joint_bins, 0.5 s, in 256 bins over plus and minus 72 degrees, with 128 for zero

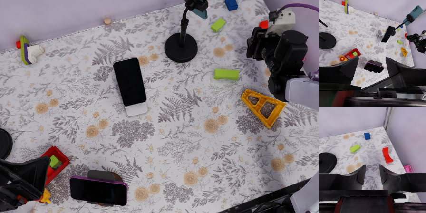R joints -16 114 57 36 -2 -1, 509 -444 75, 91 -22 -34, -23 -97 0, 47. L joints -4 54 56 -31 17 -19, 290 226 265, 82 -36 -45, -15 -89 43, 89. Camera 150 -6 772, 32 -10 -94, -31 -95 0

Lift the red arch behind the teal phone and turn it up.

113 147 162 102 108 116 134 128 128 128 128 128 128 254
